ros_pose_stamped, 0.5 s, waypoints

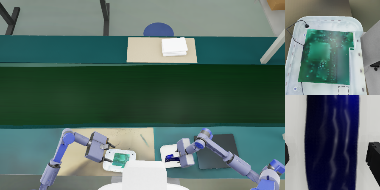R 302 -201 29, -4 26 -97, 99 13 -1, 58. L 296 195 125, -23 -75 -62, -96 7 27, 82. Camera 44 -2 1351, 46 2 -89, 2 -100 -1
right_pose: {position: {x: 0.3023, y: -0.2014, z: 0.0290}, orientation: {x: -0.655, y: -0.745, z: -0.084, w: 0.099}}
right_gripper: {position: 0.0583}
left_pose: {position: {x: 0.2959, y: 0.1951, z: 0.1252}, orientation: {x: 0.652, y: -0.620, z: 0.194, w: 0.390}}
left_gripper: {position: 0.0820}

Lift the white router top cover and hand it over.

right_pose: {position: {x: 0.3026, y: -0.2008, z: 0.0587}, orientation: {x: -0.654, y: -0.745, z: -0.085, w: 0.100}}
right_gripper: {position: 0.0437}
left_pose: {position: {x: 0.2959, y: 0.1950, z: 0.1252}, orientation: {x: 0.653, y: -0.620, z: 0.193, w: 0.390}}
